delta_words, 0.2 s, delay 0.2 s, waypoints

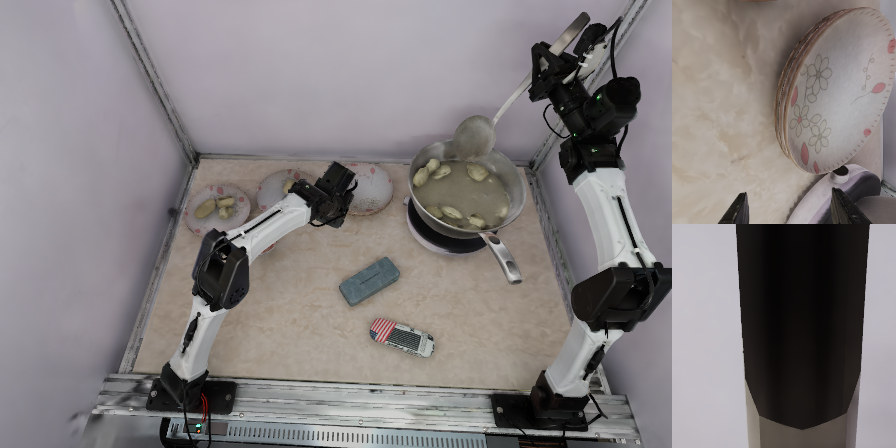R 393 436 685, -36 -31 88, 91 6 40, 9. L 5 854 607, 25 82 51, 36 -57 74, 44. Camera 965, -1 84 54, 100 1 0

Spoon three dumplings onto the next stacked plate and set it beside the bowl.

R right 0 ccw 1 close 9 L right 8 down 41 away 25 ccw 1 close 1
